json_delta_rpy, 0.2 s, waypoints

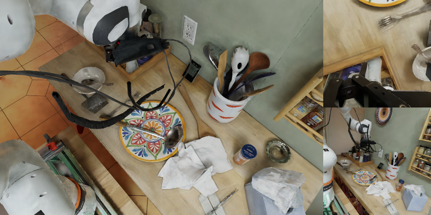R 433 200 222, 4 15 -99, -93 35 2, 88. Camera 157 -259 824, 34 35 -87, 73 -69 1

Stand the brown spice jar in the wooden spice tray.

{"arm": {"position": {"x": 7.5, "y": -89.1, "z": -9.8}, "rotation": {"roll": 0.9, "pitch": -1.2, "yaw": -3.4}}}
